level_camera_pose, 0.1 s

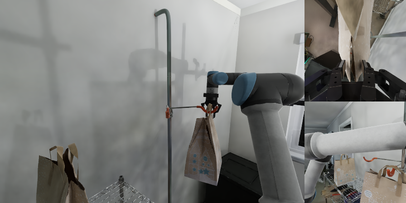R 405 272 999, -4 100 -8, -90 0 44, 33. Camera 576, 0 17 99, 100 0 0
R601568500496600492410500544033

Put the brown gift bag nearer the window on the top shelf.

R615564491496600492411500545000
